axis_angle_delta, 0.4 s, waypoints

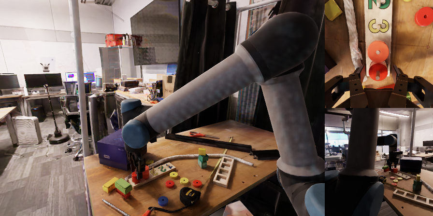R 560 158 53, 0 -1 -100, -99 16 0, 50. Camera 48 473 471, 71 -66 -24, -68 -73 -3

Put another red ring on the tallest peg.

position: -0.2 -0.2 2.2; rotation: 0.02 -0.01 -1.00 3.5; gripper: 5.0
